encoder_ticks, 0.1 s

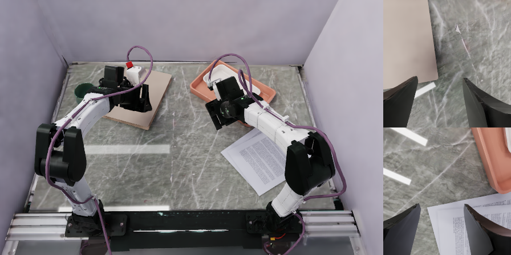R joints 27 95 73 -36 5 -3, 355 -141 137, 52 16 -84, 45 -89 11, 63. L joints -11 100 75 -23 21 0, 421 166 141, 54 -47 -70, -41 -87 26, 65. Camera -190 6 966, 52 -3 -85, -2 -100 2
2358,3126,2881,1640,2108,2011,63,1924,3187,2897,1786,2289,2052,65

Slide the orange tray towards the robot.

2346,3201,2965,1617,2102,1921,56,1904,3255,2964,1852,2311,2035,59
